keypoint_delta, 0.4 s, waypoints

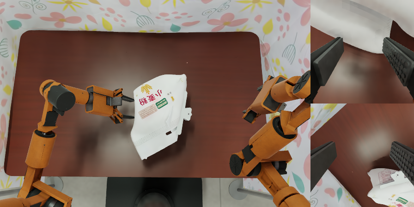R 288 774 196, 7 99 15, -55 17 -82, 71. L -87 958 217, 60 80 2, 3 0 -100, 55. Camera 1048, 0 97 24, 100 0 0

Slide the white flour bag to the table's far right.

R500500500502499504498501496 L511501496505499502500497511
